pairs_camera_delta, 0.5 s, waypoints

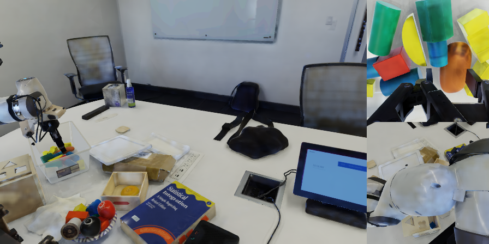R -562 118 1134, 14 83 54, -58 -37 72, 50. Camera 631, -3 -90 -44

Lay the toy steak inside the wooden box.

position x=-5 y=+9 z=+26 rotation rx=+0.4 ry=-0.2 rz=+0.4 grip=+1
